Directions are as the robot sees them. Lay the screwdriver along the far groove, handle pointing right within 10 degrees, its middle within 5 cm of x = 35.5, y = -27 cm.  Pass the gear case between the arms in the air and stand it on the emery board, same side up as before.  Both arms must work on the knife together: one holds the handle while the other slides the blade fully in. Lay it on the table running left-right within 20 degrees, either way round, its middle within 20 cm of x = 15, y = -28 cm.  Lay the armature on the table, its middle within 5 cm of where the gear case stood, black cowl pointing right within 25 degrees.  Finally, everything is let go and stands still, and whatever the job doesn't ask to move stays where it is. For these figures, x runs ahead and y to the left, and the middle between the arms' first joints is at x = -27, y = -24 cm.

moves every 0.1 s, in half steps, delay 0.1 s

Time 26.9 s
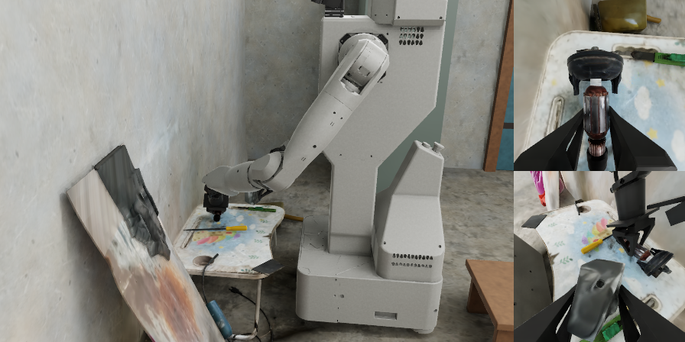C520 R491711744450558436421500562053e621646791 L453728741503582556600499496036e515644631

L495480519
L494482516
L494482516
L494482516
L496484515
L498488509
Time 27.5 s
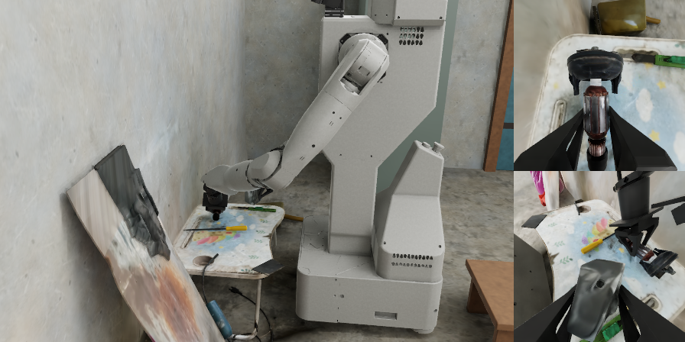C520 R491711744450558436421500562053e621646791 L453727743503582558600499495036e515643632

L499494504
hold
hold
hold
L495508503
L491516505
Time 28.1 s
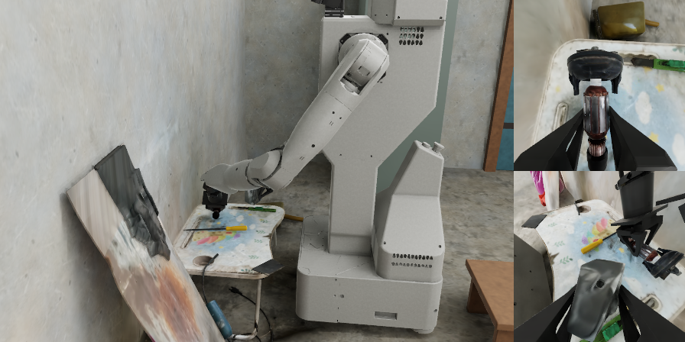C520 R491711744450558436421500562053e621646791 L453726744504581559600499495036e515643633

L493520505
L499520504
L503518503
L503518500
L503512500499500502518
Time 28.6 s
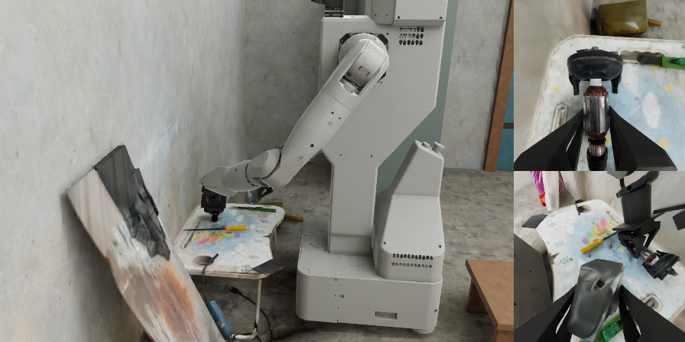C520 R491711744450558436421500562053e621646791 L451730744504581559600499495036e514643636

L503508500499500502518
L504506501498502499517
L506514492
L509520486
L510524482494498501500
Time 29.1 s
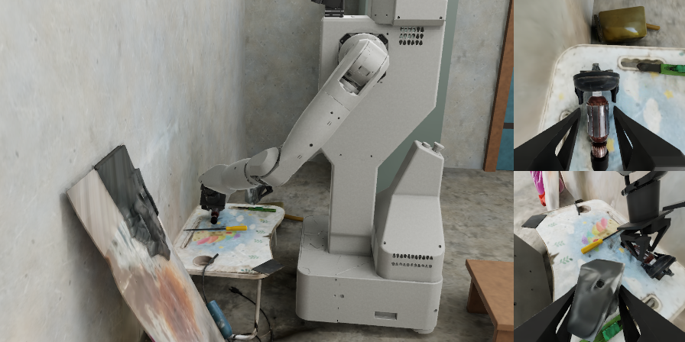C520 R491711744450558436421500562053e621646791 L450727748504579561600500494052e514642637

L507520485
L511486478500504497500
L519454471505510497500
L513444469507510498500
R491500482500498500490 L511456452510512498510
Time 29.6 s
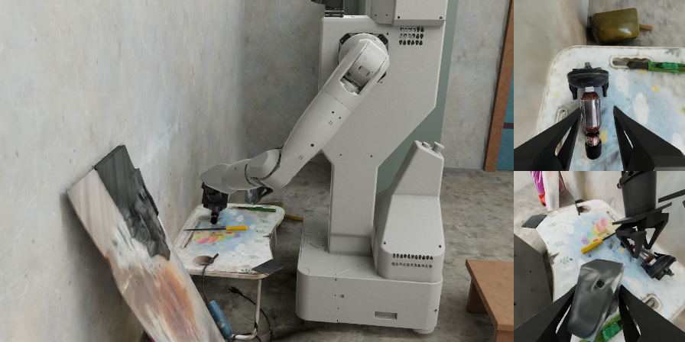C520 R491711744450558436421500562053e620647790 L454722743508578562599499489052e514642629

R481500463500496500490 L519460443513516497510
R475500455500494500490 L524464440514520496506
R473498451 L522464435514520496500
R473500454500494500490 L524464437514520496500
R475502458 L526462441515518497500
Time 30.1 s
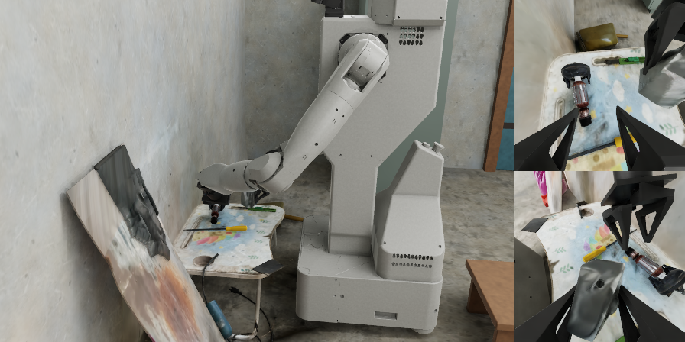C520 R486712735452558434419501559053e615650788 L460712730523570568596497471061e514639614

R473500457500494500490 L526464441517518496500e516494443
R475500455 L527466439515520494500
R475500458500496500490 L528470445512518495500
R483500470 L517482464507510498500
R487500479500496500490 L515484473507508498521
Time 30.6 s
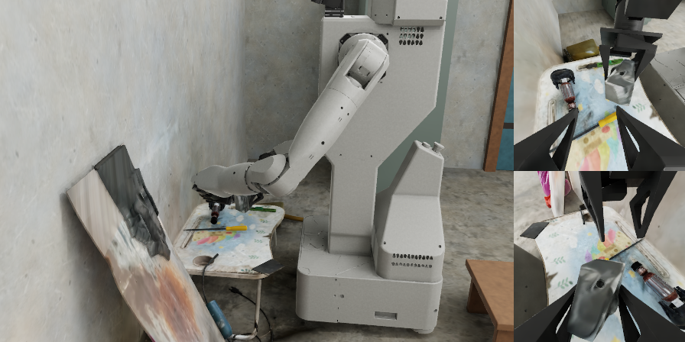C520 R481712725455557432417501555053e609653784 L465704717535561571590498457061e516637602

R490502481 L516482474510510498521
R490502481 L516480477510510498512
R489500478 L511486478506506499500
R493502481 L507490480504504498500
R495502488500498500490 L507490485504504498500
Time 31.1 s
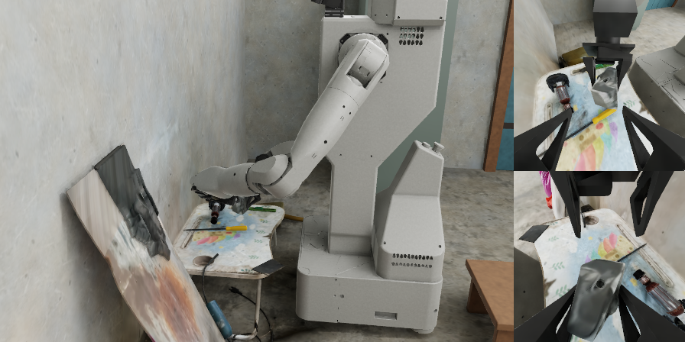C520 R479712721456558431416501554053e606654782 L468700712541556572587499451080e517636597

R496502489 L509490489504504498500
R494502492 L509490489504506498500
R495500488 L507490488503506500500
R495500488500498500490 L503492490
R498502490 L502494494
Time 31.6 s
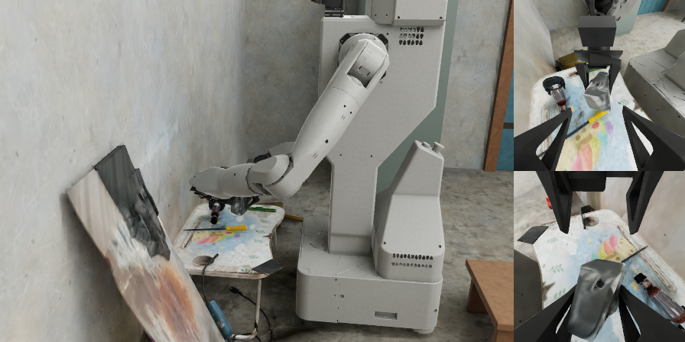C520 R477712719457557431416501553053e604655781 L470698709545554571585500447080e517635595

R498502496
hold
hold
hold
hold
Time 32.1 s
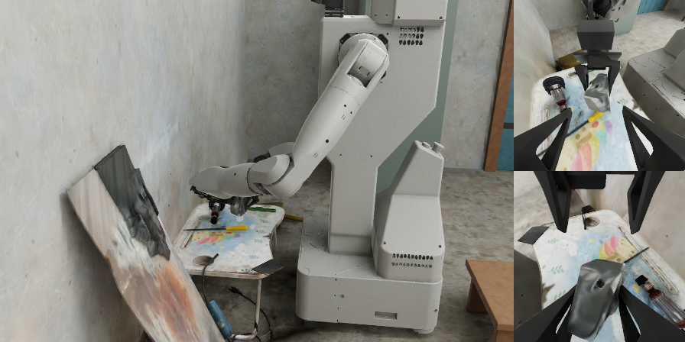C520 R477712719457557430415501553053e604655780 L470697709545554572585500447080e517635596

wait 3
L512516523501502498500
L523532545501504498500
L525534552
L532528550
L525524539
L512516520500502500460
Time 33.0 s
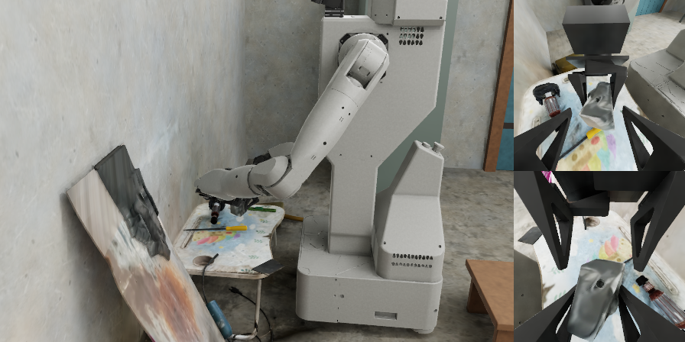C520 R477712719457557430415501553053e603655780 L476703719547552571584500445080e517638602

L503508505499502502460
L497502500499500502460
L498502499499500502460
L498504499499500502460
L498502499499500502460
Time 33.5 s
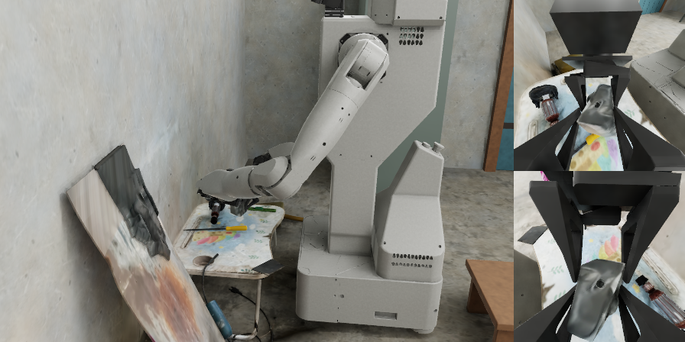C520 R477712719457558430415501553053e603655780 L476704719547552571583500445052e518639603

R500500500500500500526
R500500500500500500526
R500498500500500500523
R502500501501500498505 L500494503503500497460
R503504503 L499492504504500498460
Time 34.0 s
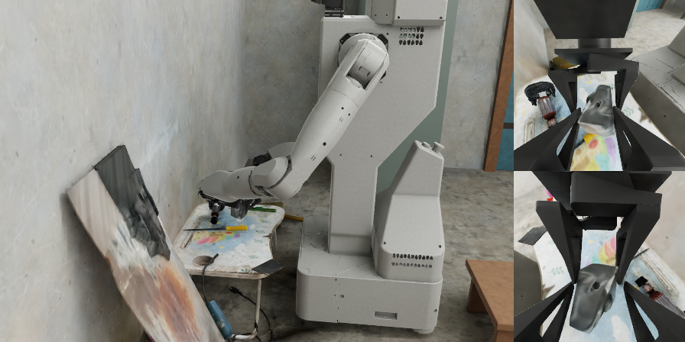C520 R477711718457557430415501553077e603655780 L477706718547554570584499445050e518639603

L497494503503500500460
L497496503
R510502519501504498500 L488498474
R520504535503508497500 L477500447
R525504536503508497500 L471502434
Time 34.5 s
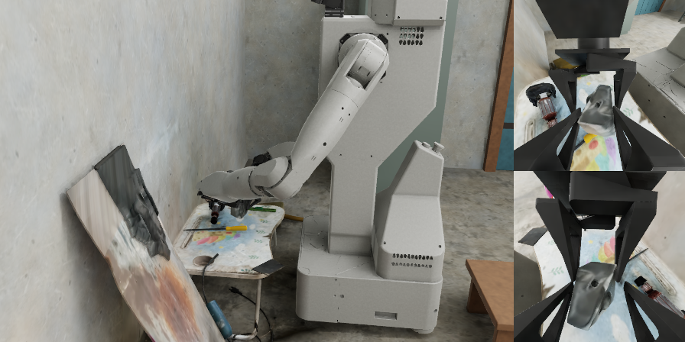C520 R477710720455557431416501555077e605655780 L476705716548551571583500444050e519638600

R519510521504512493500 L486506423
R506508508505518491500 L509504424499496502490
R498502499504518493500 L522502433e537496443
R495500488504520493492 L531508432e542496444
R493502486505522491491 L540516427497498497490
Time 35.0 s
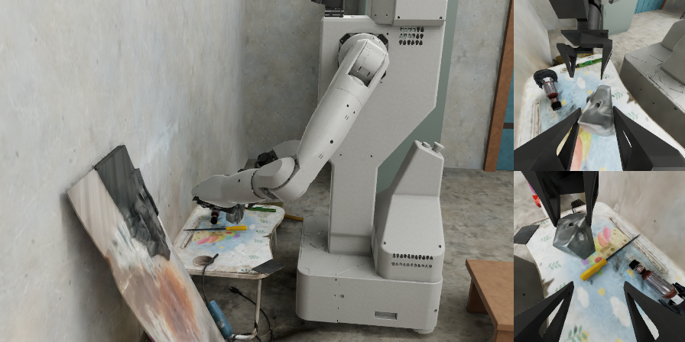C520 R479712724451563440425504566074e609655778 L474704698545553572585501447050e523635589

R494504485505522491495 L542510431
R491504482503522490500 L538508430500498500490
R489504485503524490500 L531506425500496500490
R487502484505522491500 L530504426
R488502480505522491492 L530504426500496500490
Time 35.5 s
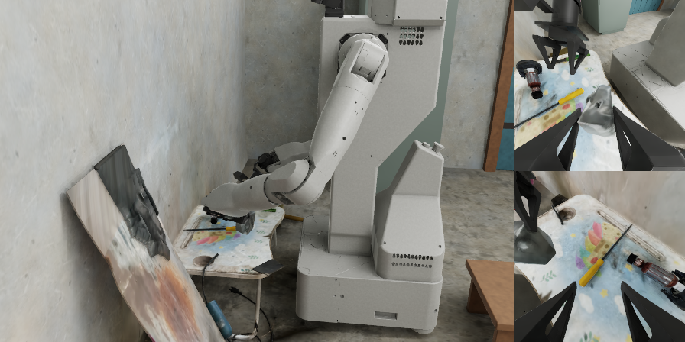C520 R476713722446570454440507580068e611658767 L485707682545553572585499448050e532632575

R488506483505524491492 L532506428
R488506483505524491495 L533504429500496500490
R490508481505522491500 L535506427
R490508481503522490500 L536508426
R490508484503524490500 L533508429498496499490e540476458
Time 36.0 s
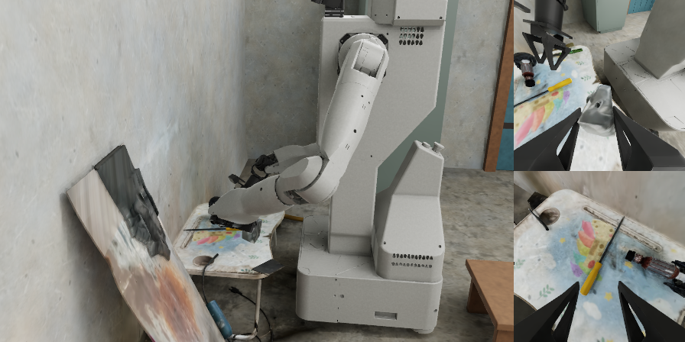C520 R473715718444577468458507590060e610660752 L492707666543553573586500449050e539625563

R490508484505524491491 L531512432e541478464
R491512482505524491491 L535518430
R494516482503522490495 L541524435498498499490
R494516482503520490500 L532528443
R494512485502518491500 L526528454
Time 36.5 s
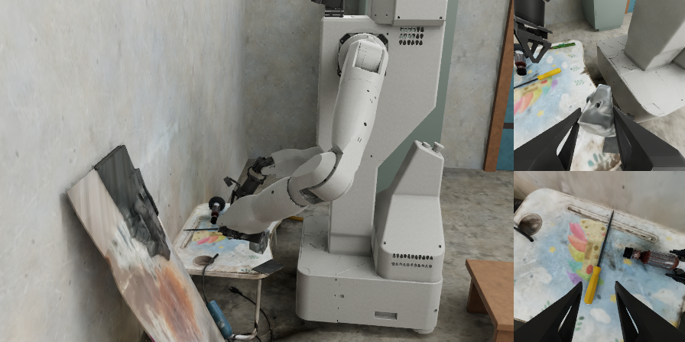C520 R470717716446582483477505597050e608661737 L498710650541553575588500452050e546620556

R496506492501510496500e491500474 L515520473e512498495
R499502494e495502509 L506510492e506502499
R500506500503504497500 L506508492
R500508513505506497500e494502511 L504506493e504500498
R496506505503506497500 L506512484
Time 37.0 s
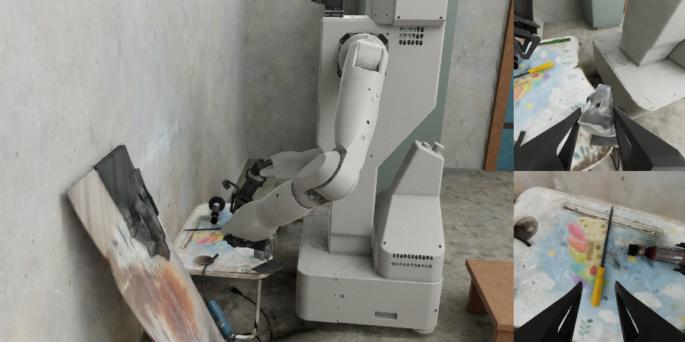C520 R470718715447584489484504599050e606661732 L500713646541553575588500452050e549619554

R499502494e494502508 L505510488e504498498
R498504499503504497500 L507512485
R499506502503506497500 L510512485498498499490
R497506497503506497500 L510512485
R499504494500504497492e494502511 L507508488e505498497
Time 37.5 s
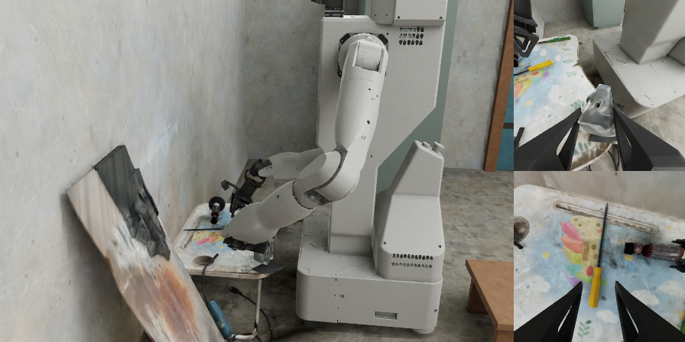C520 R469719715448585490488504599050e605661732 L501715644540553575588500453050e549619554

R499502494500500500492e494504529 L505506494e503500500
R497504497503506497495 L503502497
R497508516505508497500e490502502 Le500500500
R499506504e493502515 Le500500500
R497504485498504496500
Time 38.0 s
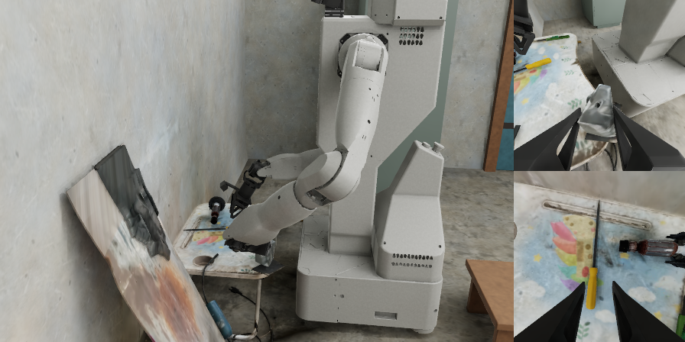C520 R469719712450586492491504600042e603661732 L501715644540553575588499453050e550619554

R497506503504506495500e490502499 Le500500500
R496504507504504498500e492502516 Le500500500
R496504489500506497500
R497506500503506497500e492500501 Le500500500
R499506507504504498500e492502516 Le500500500
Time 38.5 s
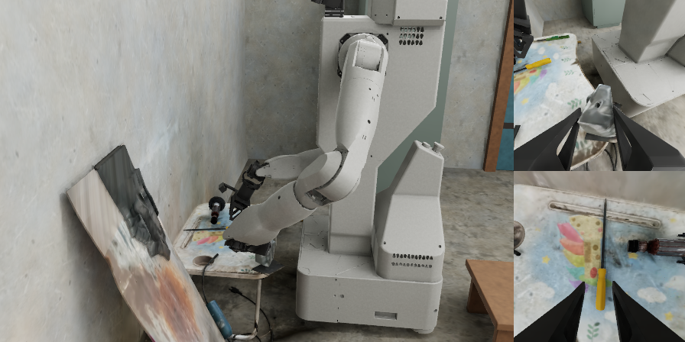C520 R468721714452587498498501600042e601662733 L502715643540553575588499453050e550619554

R498504490500506497500
R496506505503508497500
R498506509504506498500
R499500492e497502510
R499500494e497502513
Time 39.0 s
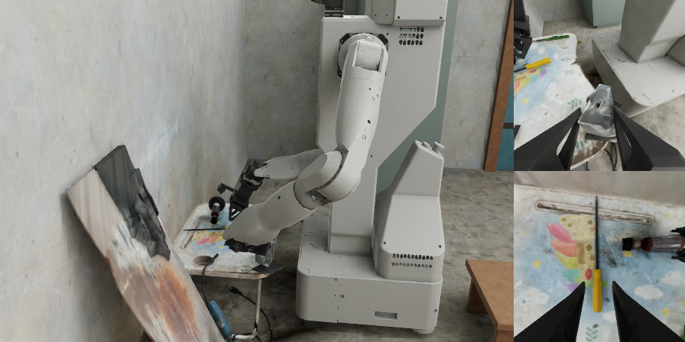C520 R468721712453588499501501600042e600662732 L502715643540553575588499453050e550619554

hold
R500504513
R503504503
R503502497
R501500496
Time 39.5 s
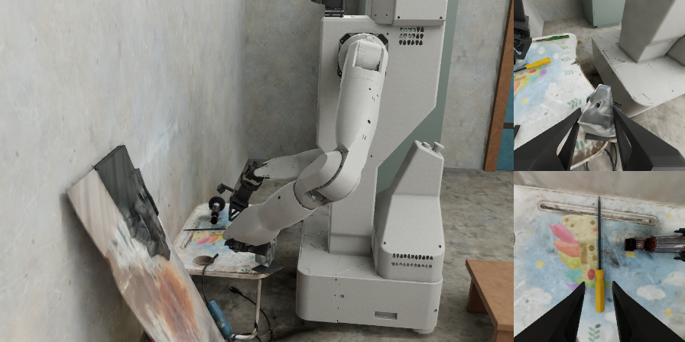C520 R468721712453588499501501600042e599662733 L502715643540553575588499453050e550619554

hold
hold
R495530503 L502514501
R491558505500498500500 L504526501
R494556508 L504524501
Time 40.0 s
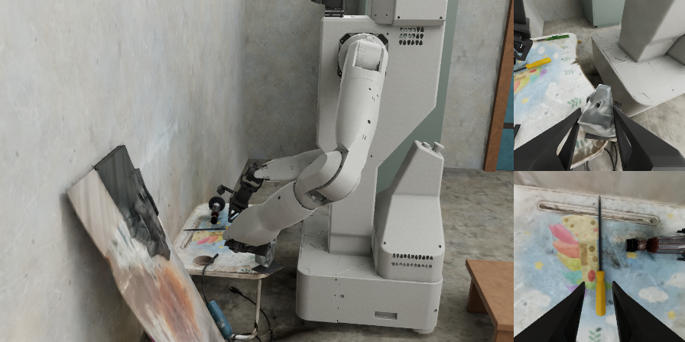C520 R467726712452588500501501600042e598662734 L501718642540554574588500453050e550620554

R496542507e482502534 L505520504
R496536502e482502532 L500520500
R492520504500498500460 L498520496
R495508512503500500460 L501516496
R497500503500500500474 L503510500500502500527
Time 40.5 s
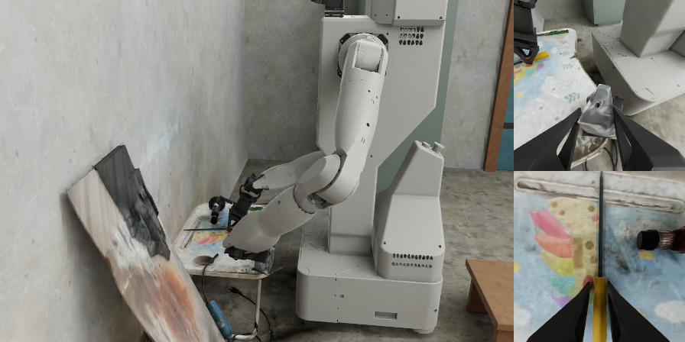C520 R467734712453588498500502600021e595663739 L501721642540553575588500453050e550622556

R499498502502500501480e498500509 L503508503500500500527
R500498500500500500480 L503506500498500499523
R497498503500500500480 L504504501498500499506
L503504500
L506504499
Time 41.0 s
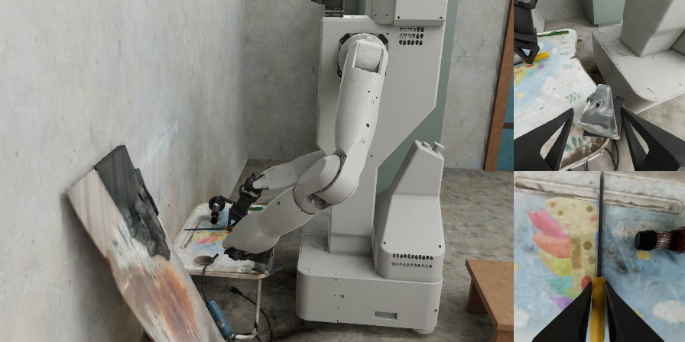C520 R467734713453588499500501600021e595663740 L501722642539552576588501453074e550622557

L503504500
R501468498
R503440500
R501424498499498502490
R499430504500490503490e505500541 L498474499
R501440511500484503490e490498593 L495450496
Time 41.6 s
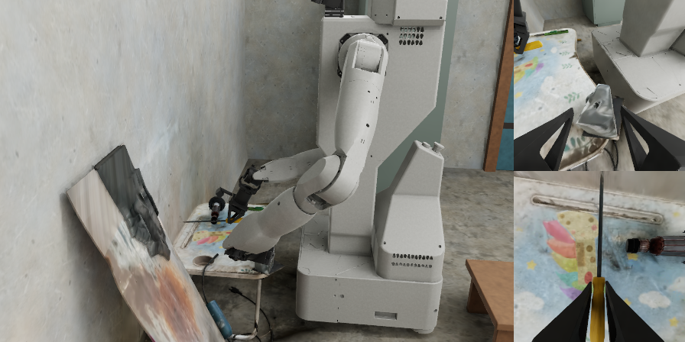C520 R467722712453588497497502600021e595662744 L501722642540553575589500453074e550621556

R497462531505474504490 L492440504500498500500
R488476555509468505490 L485446503499494502500
R482488556509462505490e449470658 L486456520499492502500
R482492547506458505490e438458662 L489462532499490502500
R476494548506454505490e427448663 L486476551497486500488
